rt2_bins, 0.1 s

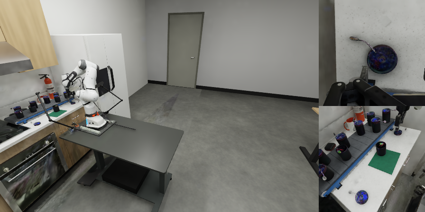R 508 -180 248, 4 0 -100, -13 99 -1, 83. Camera -1264 1089 1081, 33 -83 -45, -93 -37 0

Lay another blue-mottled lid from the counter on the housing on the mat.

0 128 127 127 128 128 128 1
